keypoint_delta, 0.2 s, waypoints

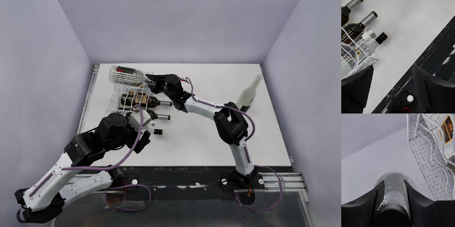R -109 747 630, -58 22 79, -16 91 -37, 30. L -107 686 294, 61 58 54, 66 1 -75, 66. Camera 961, 0 87 49, 100 0 0

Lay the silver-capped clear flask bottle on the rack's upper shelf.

R501534499502533493513478515 L500500500496500504502500497
